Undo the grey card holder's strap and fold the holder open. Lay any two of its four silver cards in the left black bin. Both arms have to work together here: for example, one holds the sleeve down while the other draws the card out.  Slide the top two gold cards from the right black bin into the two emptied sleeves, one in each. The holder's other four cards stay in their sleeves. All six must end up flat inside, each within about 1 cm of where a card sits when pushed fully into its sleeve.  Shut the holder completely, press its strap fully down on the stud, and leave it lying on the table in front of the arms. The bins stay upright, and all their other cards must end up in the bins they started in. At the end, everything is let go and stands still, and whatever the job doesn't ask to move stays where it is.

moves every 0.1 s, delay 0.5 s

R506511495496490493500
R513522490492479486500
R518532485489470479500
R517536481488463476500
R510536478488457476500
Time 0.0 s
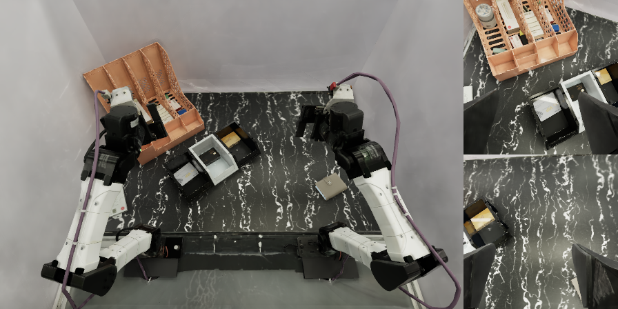C559 R561658373492543590599511504092 L432654368484543589596487524092

R508537477487455476500
R508540478487454476500
R508541478486454476500
R509539478486454476500
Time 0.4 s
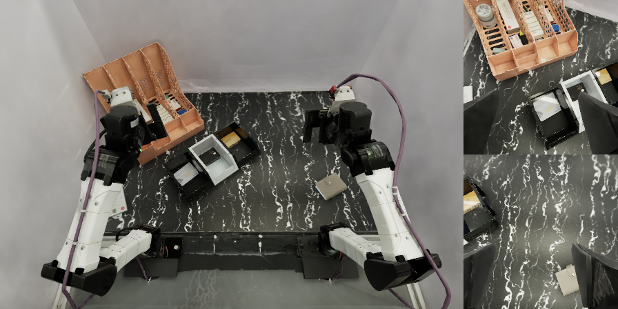C559 R569665371486553584598498518092 L432654368484543589596487524092

R511537478487455476500
R512535479488455476500
R514533479489456477500
R515533480488457477500
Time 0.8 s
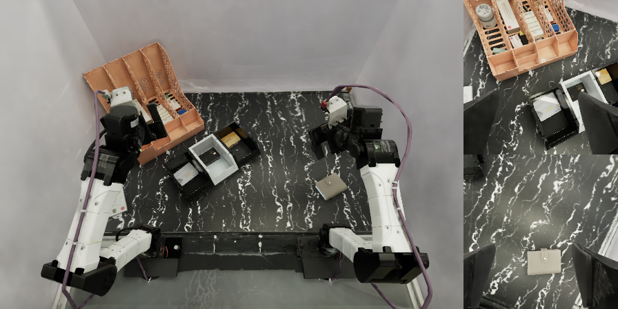C559 R574677366472569566583482553092 L432654368484543589596487524092

R517536479487458477500
R519541478485459475500
R519543477484459475500
R519540479485461475500
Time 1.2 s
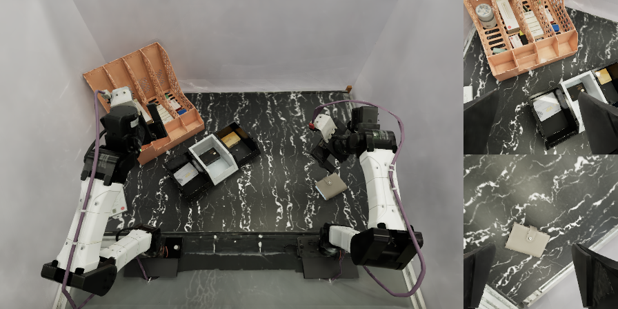C559 R579689361468585543550477583092 L432654368484543589596487524092

R517537482486462476500
R515534485487465478500
R514531488488468480500
R511526492492477485500
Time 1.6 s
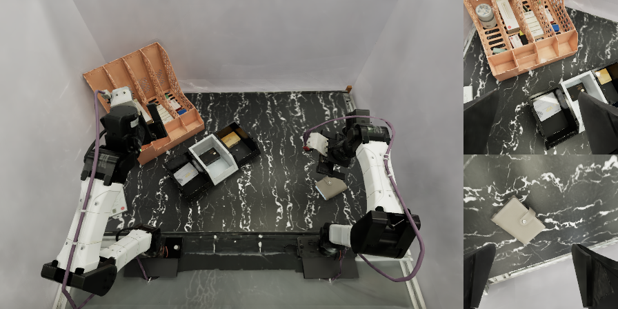C559 R584700357476595522512481597092 L432654368484543589596487524092

R510523495495485490500
R507518497497492494500
R505515498498495497500
R503511498498497498500
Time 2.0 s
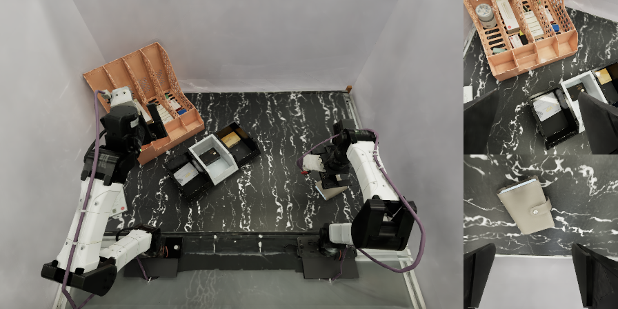C559 R587711353492600503476495597092 L432654368484543589596487524092

R502509496498498499500
R501505495497498499500
R501504494497499499500
R501503494496499499500
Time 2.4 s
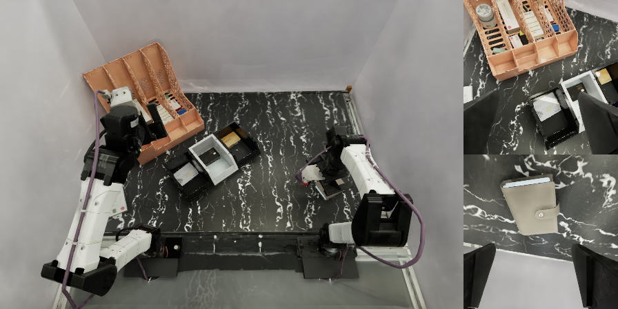C559 R589717352499600501465499594092 L432654368484543589596487524092

R501503494496499499500
R501502493496499499500
R501502493496499499500
R501501493497499500500
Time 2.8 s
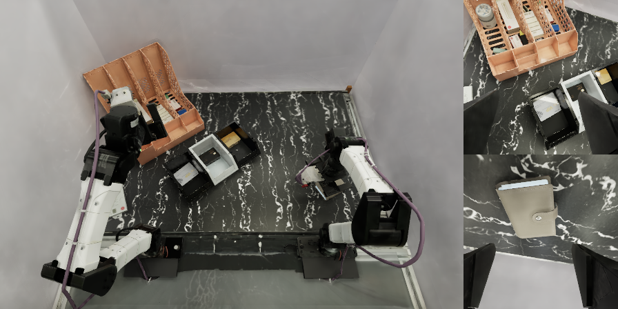C559 R589719353499600502464498593092 L432654368484543589596487524092

R500501494497499500500
R500501495
R500501497
R500500498
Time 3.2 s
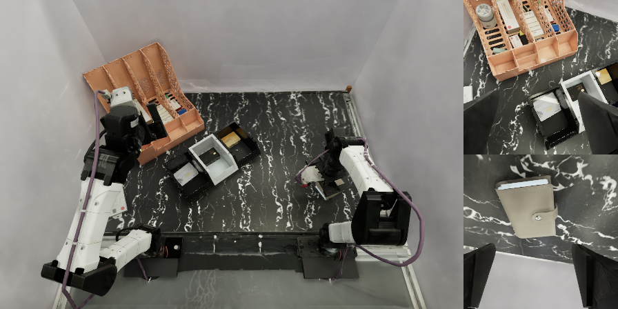C559 R589719353500600501464499593092 L432654368484543589596487524092

hold
hold
hold
hold
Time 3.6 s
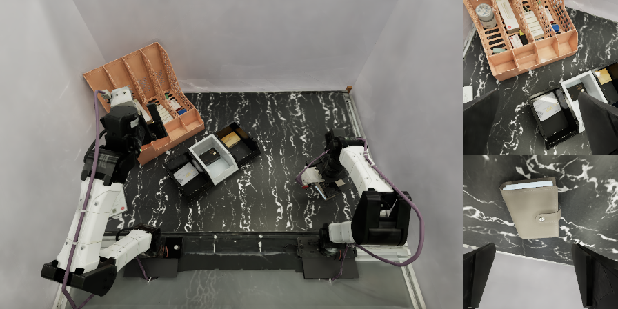C559 R589719352500600499463501593092 L432654368484543589596487524092

R496507498501498500500
R493514495500496500500
R491521494501493500500
R490521499504492500500
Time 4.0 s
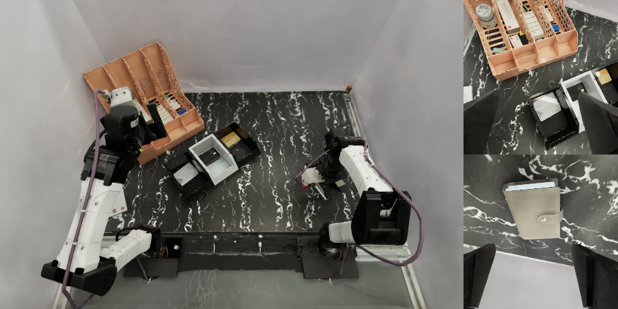C559 R589719351500600499463501593092 L432654368484543589596487524092

R493521505506491500500
R495520510507491500500
R497512513507493500500
R497511514507495500500
R498511514506497500500
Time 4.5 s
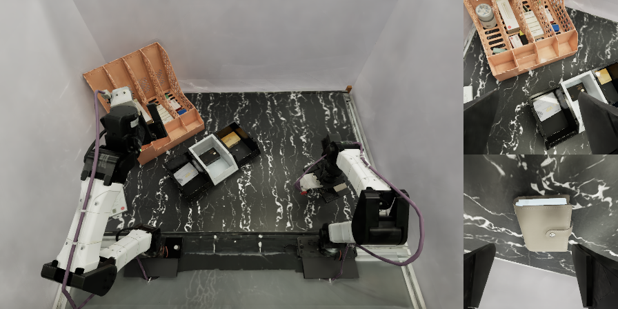C559 R588726346500600493459507591092 L432654368484543589596487524092

R498511511505498500500
R498511510504499500500
R498509510504499500500
R498508509504499500500
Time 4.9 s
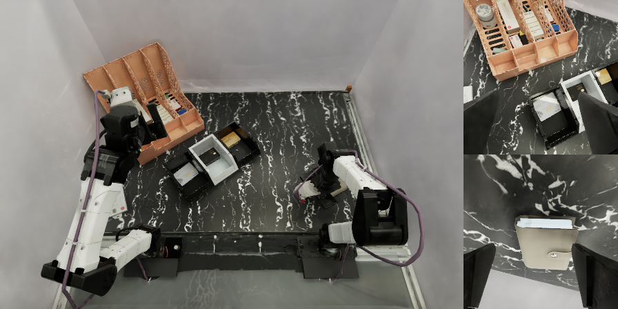C559 R587732346500600495453505588092 L432654368484543589596487524092

R499509508504499500500
R499508508504499500500
R499508508504499500500
R499505509503499500500
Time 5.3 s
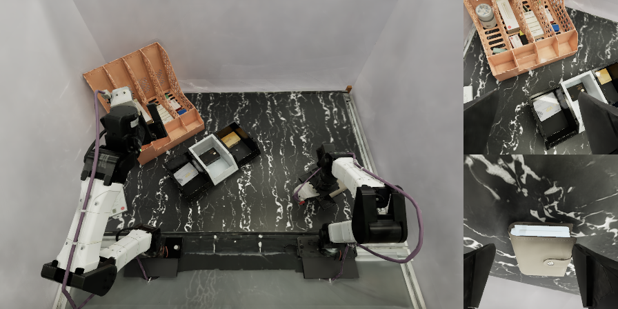C559 R587735346500600496453504588092 L432654368484543589596487524092

R499503509503499500500
R499500509503499500500
R499499508504499500500
R499499508503499500500
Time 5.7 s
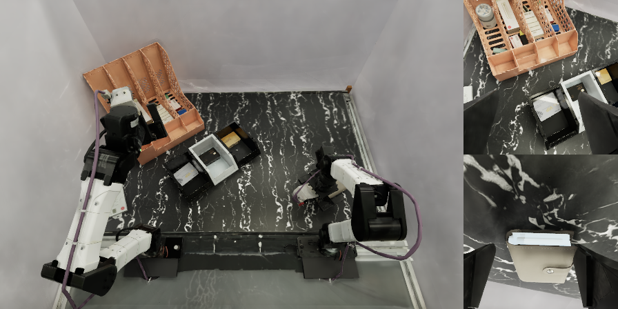C559 R587738346500600496452503588092 L432654368484543589596487524092

R499499507503499500500
R499499506
R499499505
R499499503
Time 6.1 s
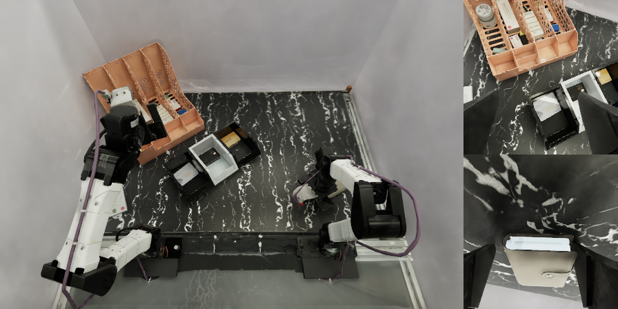C559 R587739347500600496452504588092 L432654368484543589596487524092

R499499502
hold
hold
R500499501500501500495
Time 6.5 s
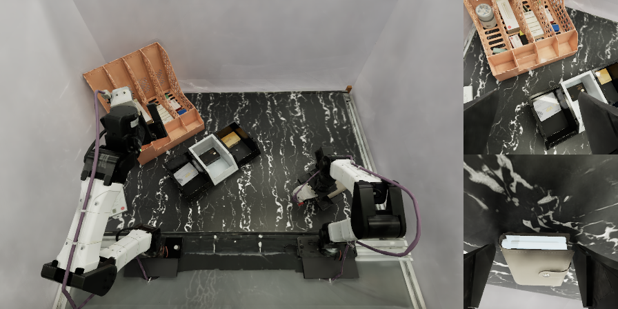C559 R586739348500600498452502588092 L432654368484543589596487524092

R500499500500501500495
R500499501500501500490
R500499500500501500490
R500499500500501500490
R500499501500500500490
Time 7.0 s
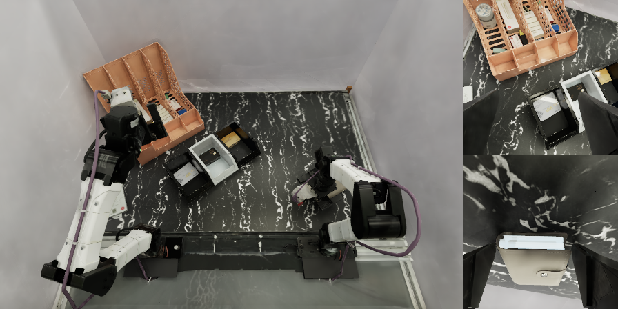C559 R586739348500600499451501587090 L432654368484543589596487524092

R500499501501500500490
R500499501501500500491
R500499501501500500495
R500499501501500500495
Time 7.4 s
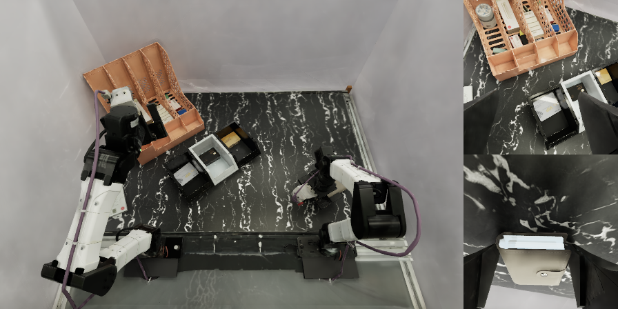C559 R586739348500600498451502587078 L432654368484543589596487524092

R500499501501500500495
R500499501501500500505
hold
hold
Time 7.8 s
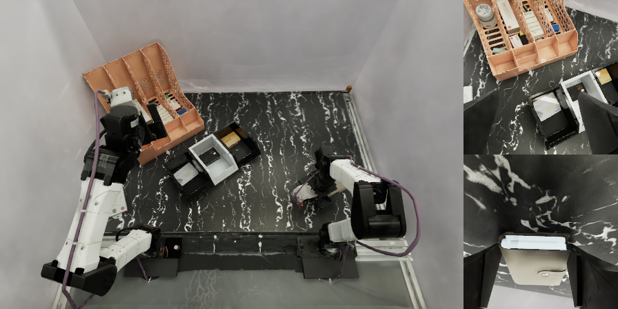C559 R586739348500600498451502587076 L432654368484543589596487524092

R500493501
R500487501
R493481502500513500500
R486477503500525500500
R478480505499536500500
R475486502498543501500
R474493499496547501500
R474496498496549500500
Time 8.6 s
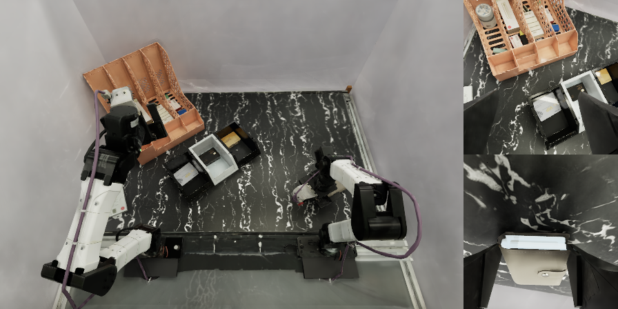C559 R585736349500600500454500589076 L432654368484543589596487524092

R473497499497550500500
R472497501498551500500
R472499501498551500500
R471500502498551500500
